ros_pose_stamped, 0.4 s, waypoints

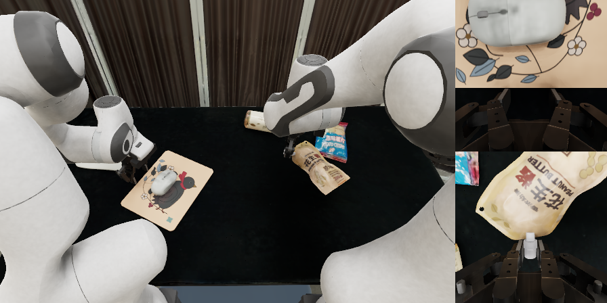R 461 -150 131, 0 0 -100, -97 23 0, 18. L 430 356 17, 0 0 -100, -90 44 0, 52. Camera -123 20 825, 64 3 -77, 4 -100 0
right_pose: {position: {x: 0.4614, y: -0.1499, z: 0.1309}, orientation: {x: -0.621, y: 0.784, z: -0.001, w: 0.002}}
right_gripper: {position: 0.0183}
left_pose: {position: {x: 0.4301, y: 0.3559, z: 0.0170}, orientation: {x: 0.529, y: -0.849, z: 0.000, w: 0.003}}
left_gripper: {position: 0.0518}

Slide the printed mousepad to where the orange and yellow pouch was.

right_pose: {position: {x: 0.4958, y: -0.1391, z: 0.1609}, orientation: {x: -0.699, y: 0.715, z: 0.000, w: -0.002}}
right_gripper: {position: 0.0003}
left_pose: {position: {x: 0.4139, y: 0.3293, z: 0.0176}, orientation: {x: 0.548, y: -0.836, z: 0.000, w: 0.000}}
left_gripper: {position: 0.0519}
